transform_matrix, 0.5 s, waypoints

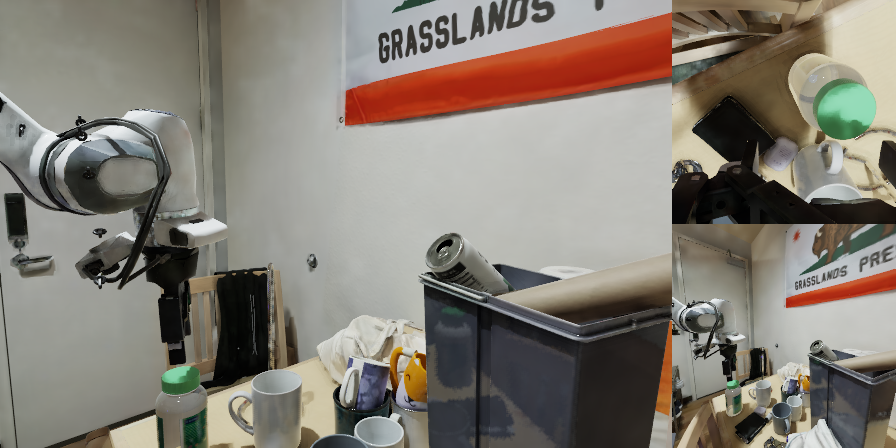R 427 160 221, 6 4 -100, 40 91 7, 87. Camera 232 -450 480, 63 77 -11, 78 -63 0
matrix: -0.913 0.404 0.062 0.427 0.407 0.912 0.045 0.160 -0.038 0.066 -0.997 0.221; gripper: 0.087

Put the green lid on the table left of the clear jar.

matrix: -0.867 0.499 0.001 0.442 0.499 0.867 0.004 0.213 0.001 0.004 -1.000 0.212; gripper: 0.088
